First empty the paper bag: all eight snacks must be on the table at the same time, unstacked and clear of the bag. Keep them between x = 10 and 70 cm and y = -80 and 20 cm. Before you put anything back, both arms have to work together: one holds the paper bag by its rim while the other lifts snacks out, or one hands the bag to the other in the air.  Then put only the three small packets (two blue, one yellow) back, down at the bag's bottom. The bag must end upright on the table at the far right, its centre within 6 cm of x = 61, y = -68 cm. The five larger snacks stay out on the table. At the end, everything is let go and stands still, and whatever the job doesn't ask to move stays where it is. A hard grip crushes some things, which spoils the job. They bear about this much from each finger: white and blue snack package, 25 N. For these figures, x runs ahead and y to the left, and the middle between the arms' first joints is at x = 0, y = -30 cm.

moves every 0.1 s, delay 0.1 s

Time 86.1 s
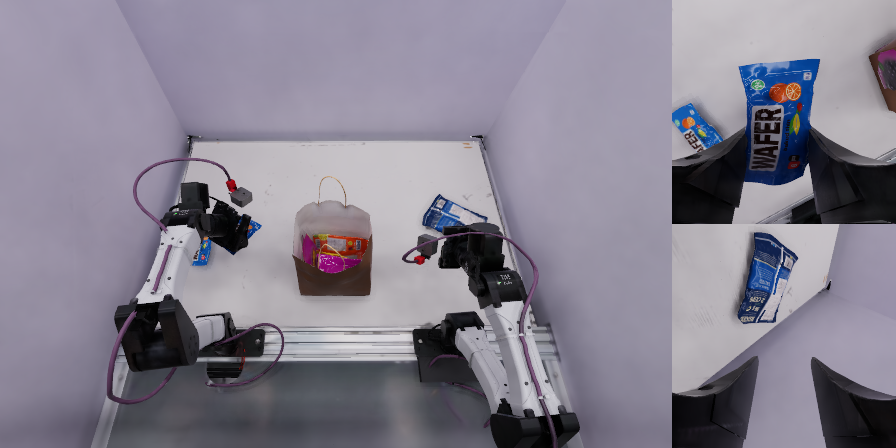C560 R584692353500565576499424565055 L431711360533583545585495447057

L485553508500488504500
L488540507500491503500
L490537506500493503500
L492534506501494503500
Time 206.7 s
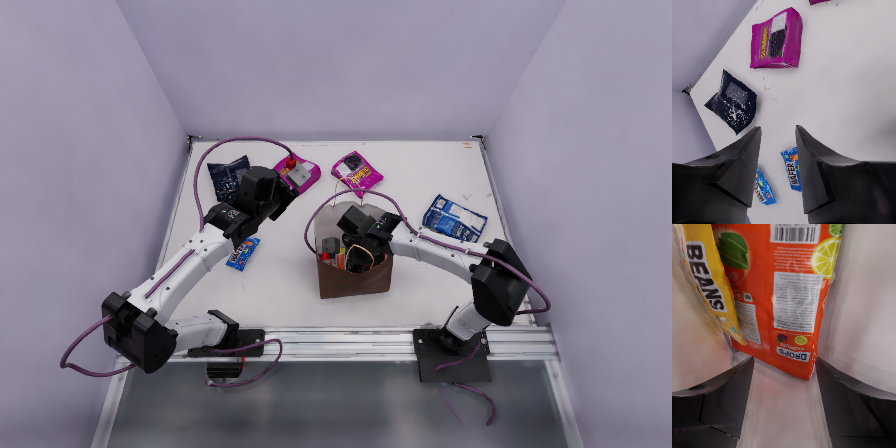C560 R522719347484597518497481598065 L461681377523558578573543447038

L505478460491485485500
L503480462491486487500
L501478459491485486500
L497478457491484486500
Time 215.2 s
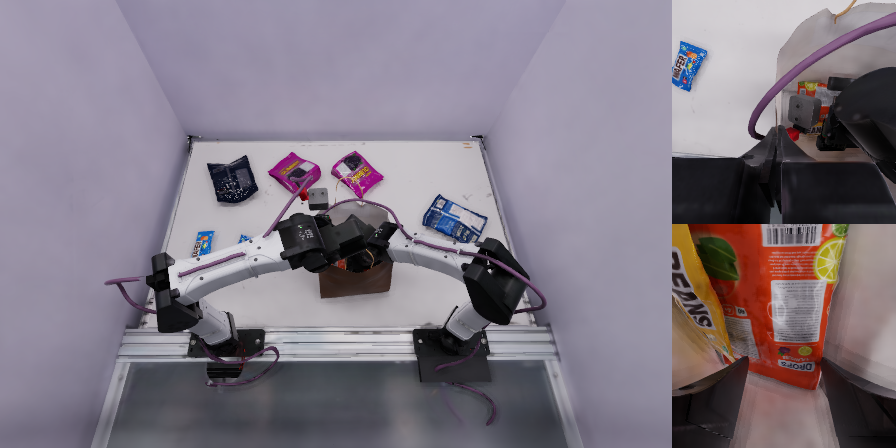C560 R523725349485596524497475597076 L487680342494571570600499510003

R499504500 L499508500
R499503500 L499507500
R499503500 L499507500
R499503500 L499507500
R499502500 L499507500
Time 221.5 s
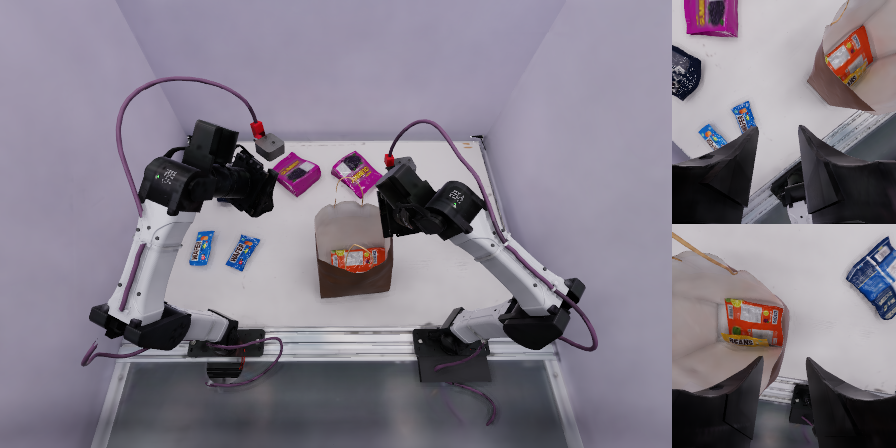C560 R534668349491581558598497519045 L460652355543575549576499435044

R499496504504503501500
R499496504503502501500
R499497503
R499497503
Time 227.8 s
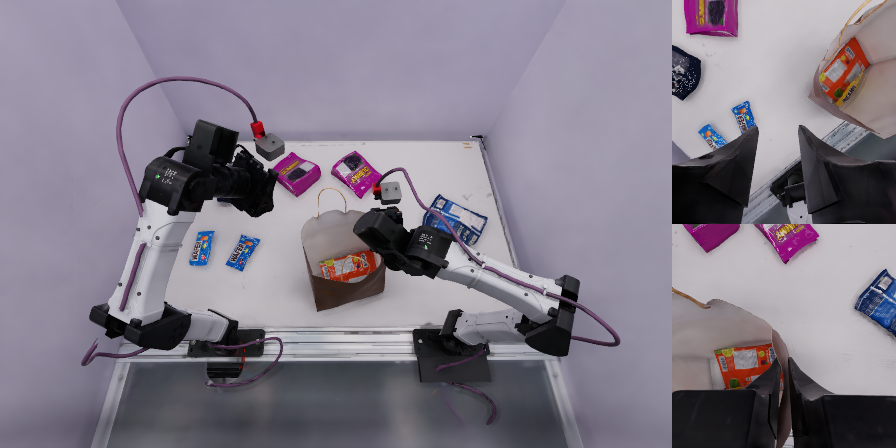C560 R525680352491556582599498512008 L461652355543575549576499435044

R481534508526502503493
R481547507523503501493
R483554502518502499493
R500500500500500500492
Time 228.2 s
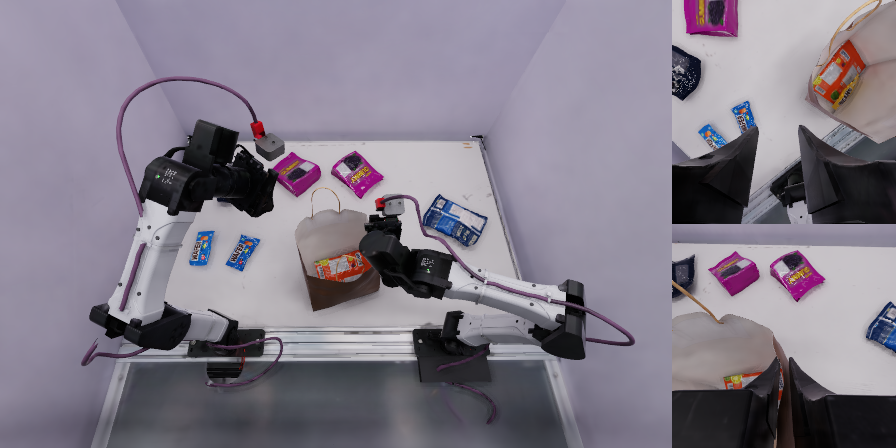C560 R521677354487534593599505513009 L461652355543575549576499435044

R500500500500500500492
R510506497492500492491
R512502497493501493492
R511503496495501496492
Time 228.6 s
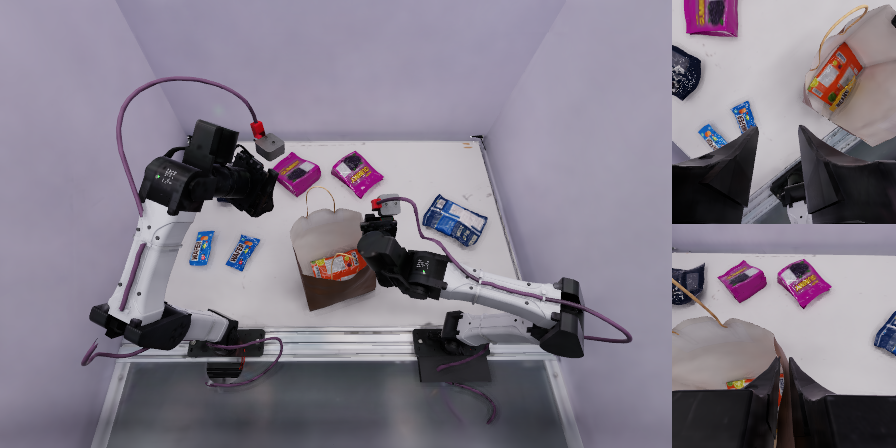C560 R518676354485530594599506514008 L461652355543575549576499435044

R510502496497501498493
R509502497498501499493
R508502497
R508502497
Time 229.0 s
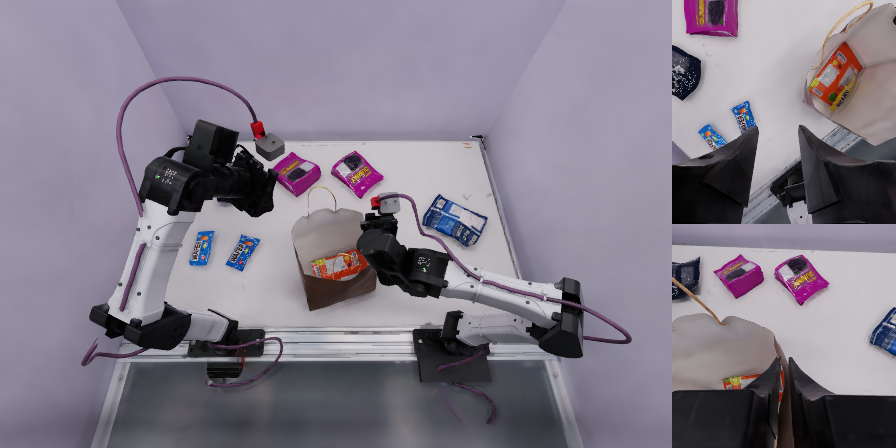C560 R519676354485532593599505514008 L461652355543575549576499435044

R508502497
R507501497
R506502498
R504501499
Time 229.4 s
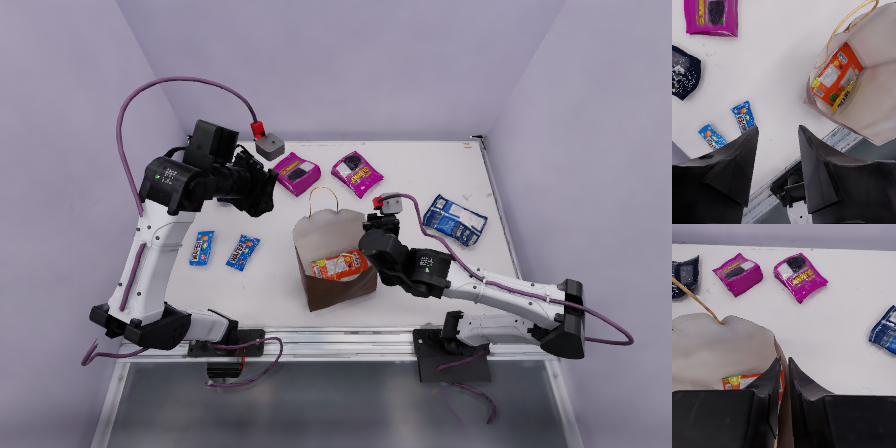C560 R520676354485533593599505514008 L461652355543575549576499435044

R503501499
R502501500
R502501500
R502501500
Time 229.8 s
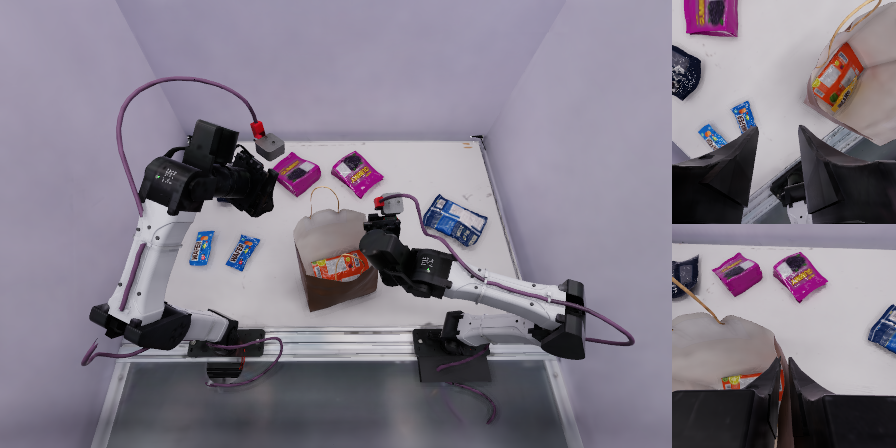C560 R521676354485533593599505514008 L461652355543575549576499435044

R502501500500501498530
R502501500500501498530
R501500501500501499527
R501499502
R501499502
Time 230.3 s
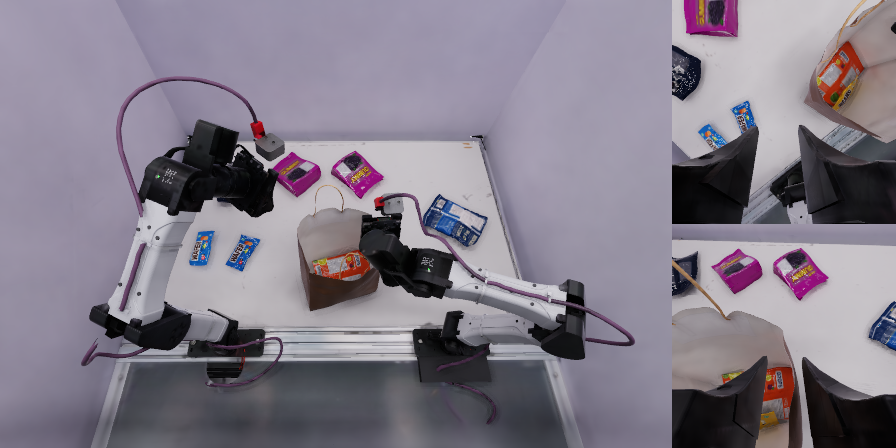C560 R521677353485535592599506514036 L461652355543575549576499435044

R500499502
R500499502
R500492497495502496500
R500484492488503494500
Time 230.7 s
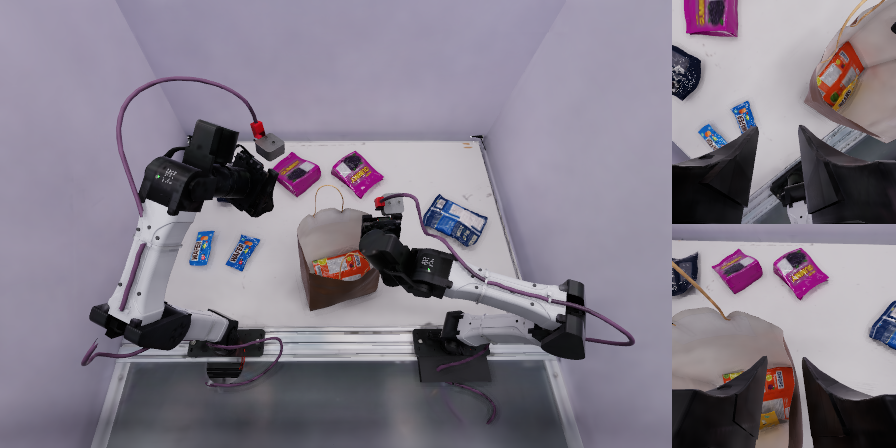C560 R521677353485536592599506514036 L461652355543575549576499435044

R499481488482503493500
R497473487481504498500
R499478485480504500500
R500485484479504500500
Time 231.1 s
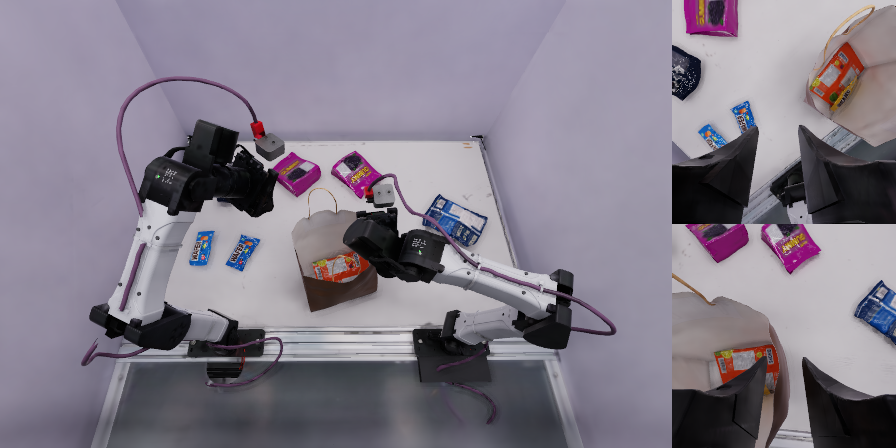C560 R521675349493556583599495512037 L461652355543575549576499435044

R500491484479503500500
R499492485479503500500
R497495486480503501500
R494499488480502501500
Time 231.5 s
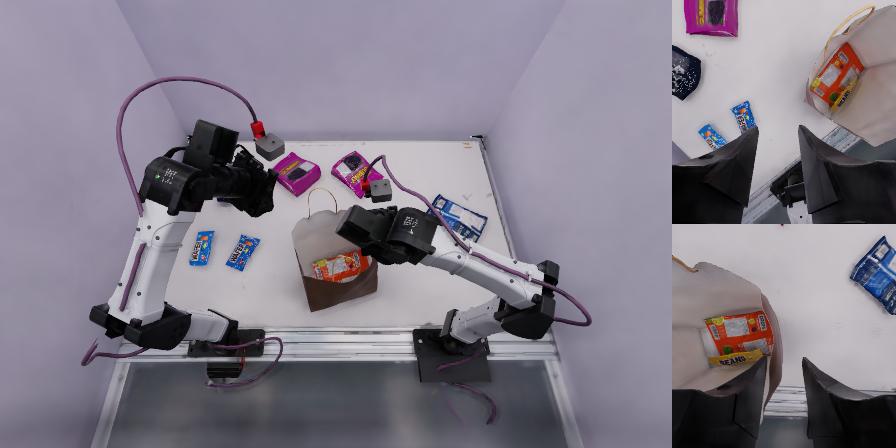C560 R524675342501575566599489511037 L461652355543575549576499435044

R492505492484502502500
R490507497489501504500
R489506501494501505500
R488500505499500507500
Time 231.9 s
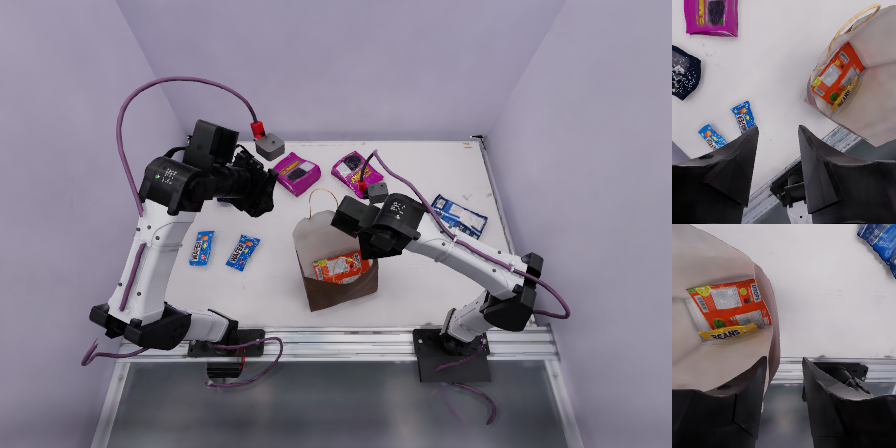C560 R525679338507588548598486510037 L461652355543575549576499435044

R488501507501500506500
R487502509502500506500
R487504510502500505500
R487505511502500505500
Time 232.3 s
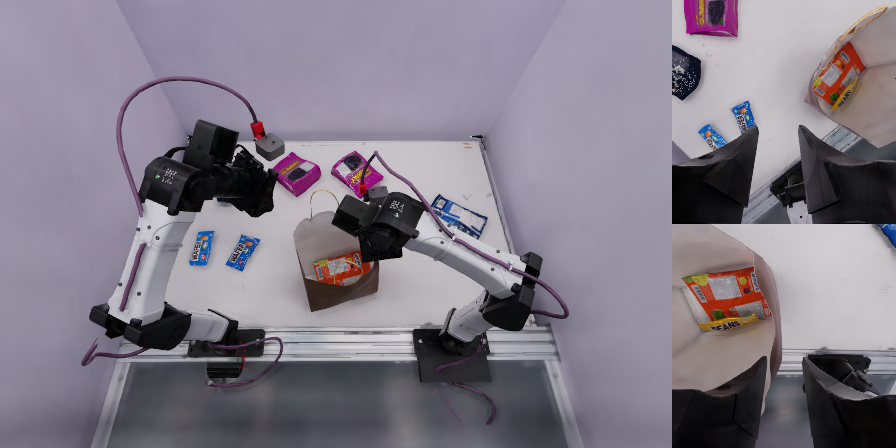C560 R525681336507590542599487511037 L461652355543575549576499435044

R487505512502500505500
R487504512503499505500
R486501513505499506500
R486499514506499506500
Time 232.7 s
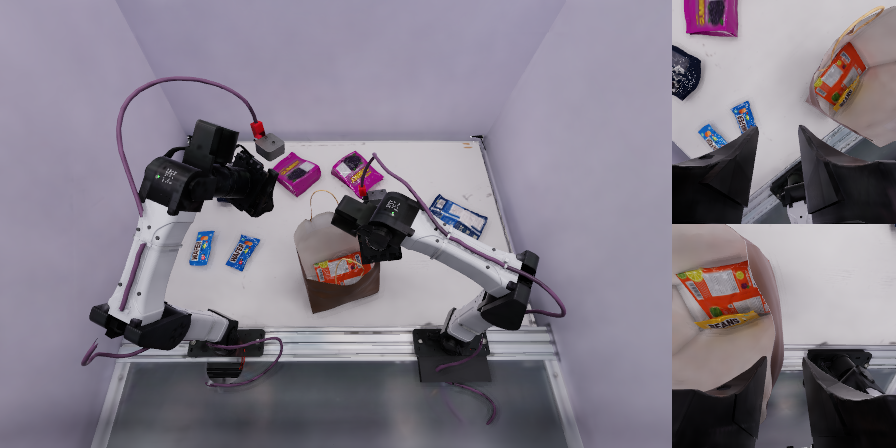C560 R526684335509592538598486510037 L461652355543575549576499435044

R486497515507499506463
R485495516507499506463
R486495516507499506475
R483496515507498508492
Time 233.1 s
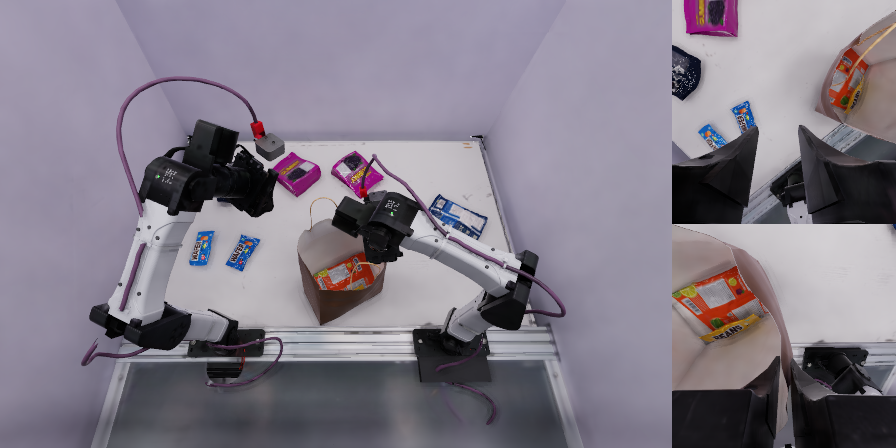C560 R527684334512592537598484510009 L461652355543575549576499435044

R481496516507498508493
R481496516507499508493
R482496515507499508493
R483496514507500508493
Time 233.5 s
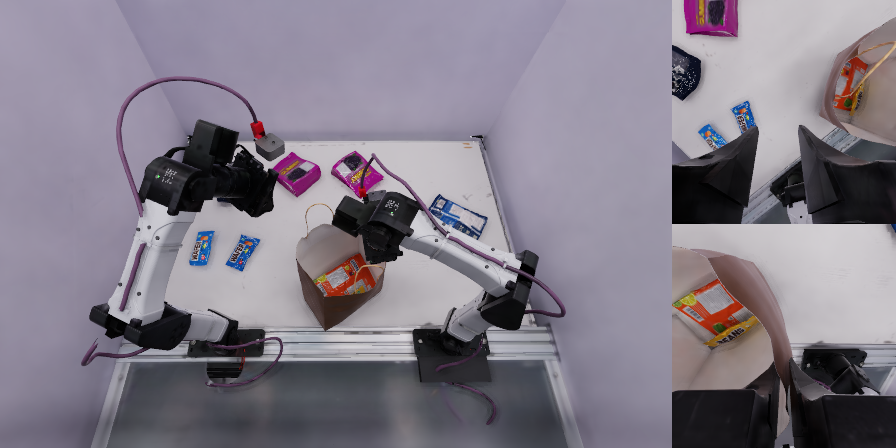C560 R527684335511592537598484512008 L461652355543575549576499435044

R484496513506500508493
R485496511506501507493
R487496510505501506493
R490497506504501505493
